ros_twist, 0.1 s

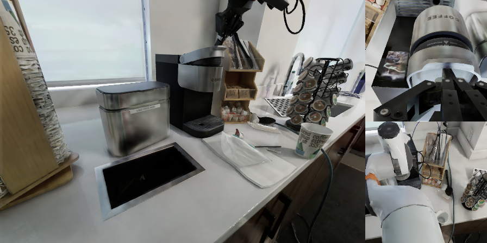R 670 59 366, 48 4 -88, -11 99 -2, 0. Camera 270 487 329, 74 -53 -42, -57 -82 4

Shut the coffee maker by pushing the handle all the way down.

twist: {linear: {x: -0.019, y: -0.003, z: -0.096}, angular: {x: 0.00, y: 0.05, z: -0.01}}
gripper: {position: 0.000}
